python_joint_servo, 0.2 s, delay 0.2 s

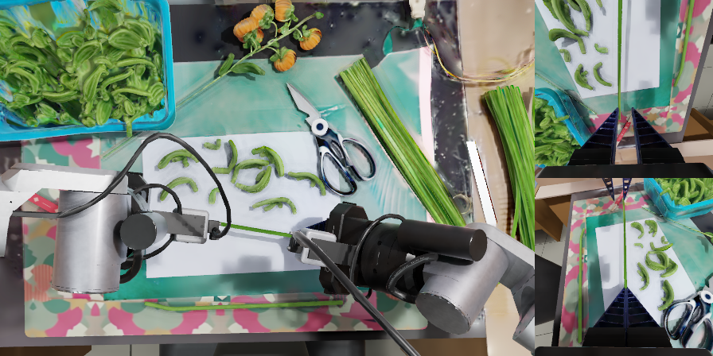R joints -10 -59 45 -123 -64 40 -131, 218 -72 48, 12 70 -70, 99 -16 0, 3. L joints -78 59 -94 -128 64 69 92, 243 157 78, 1 0 -100, -99 10 -1, 26. Camera 252 -32 1020, 5 0 -100, 0 -100 0
right.servo_j([-0.175, -1.028, 0.779, -2.140, -1.114, 0.701, -2.278])
right.gripper.move(0.003)
left.servo_j([-1.358, 1.029, -1.636, -2.226, 1.116, 1.202, 1.599])
left.gripper.move(0.026)

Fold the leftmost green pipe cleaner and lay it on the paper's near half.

right.servo_j([-0.223, -0.993, 0.799, -2.123, -1.114, 0.740, -2.284])
right.gripper.move(0.000)
left.gripper.move(0.027)
